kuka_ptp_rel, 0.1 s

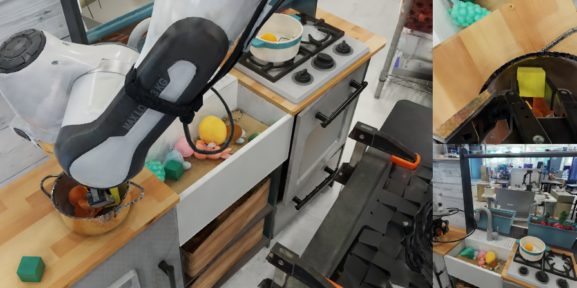R joints 6 73 11 -70 -35 137 -18, 688 141 187, 4 -20 -98, -80 58 -15, 31. Camera 240 422 823, 41 -55 -72, -80 -60 0

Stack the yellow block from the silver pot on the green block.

PTP_REL {A1 -0.07, A2 -1.38, A3 0.11, A4 -1.41, A5 0.01, A6 -0.03, A7 0.21}
GRIP(0.0)
